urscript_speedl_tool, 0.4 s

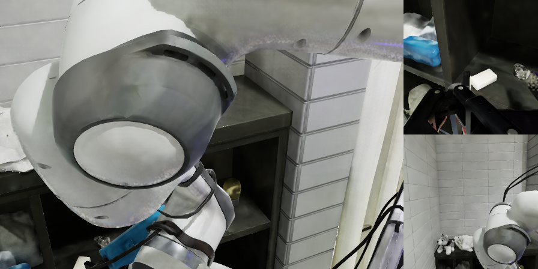R -189 653 642, -73 34 60, 64 0 77, 71. Camera 441, 0 51 86, 100 0 0

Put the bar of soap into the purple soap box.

speedl(in_tool([-0.023, -0.003, 0.016, 0.08, -0.02, -0.04]), a=5)
rq_move(50)
